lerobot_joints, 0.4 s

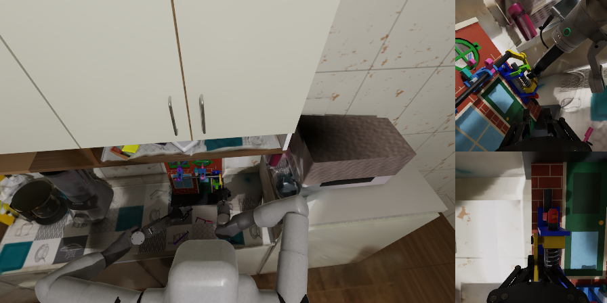R joints 95 14 -130 -100 -68 34 67, 555 -27 170, 93 6 -36, -6 100 0, 5. L joints -41 73 81 -104 -31 -36 1, 431 127 187, 57 -82 -1, -73 -49 -48, 21. Camera -78 -32 1231, 63 -2 -77, -1 -100 2
{"right_j1.pos": 95.4, "right_j2.pos": 13.6, "right_j3.pos": -130.0, "right_j4.pos": -100.3, "right_j5.pos": -68.2, "right_j6.pos": 34.2, "right_j7.pos": 66.7, "right_grip.pos": 6, "left_j1.pos": -40.6, "left_j2.pos": 73.1, "left_j3.pos": 80.9, "left_j4.pos": -103.6, "left_j5.pos": -31.0, "left_j6.pos": -36.3, "left_j7.pos": 1.4, "left_grip.pos": 29}

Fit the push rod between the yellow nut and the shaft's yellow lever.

{"right_j1.pos": 95.3, "right_j2.pos": 13.2, "right_j3.pos": -130.1, "right_j4.pos": -99.6, "right_j5.pos": -68.7, "right_j6.pos": 34.8, "right_j7.pos": 67.2, "right_grip.pos": 0, "left_j1.pos": -40.6, "left_j2.pos": 73.1, "left_j3.pos": 80.9, "left_j4.pos": -103.6, "left_j5.pos": -31.0, "left_j6.pos": -36.3, "left_j7.pos": 1.4, "left_grip.pos": 30}
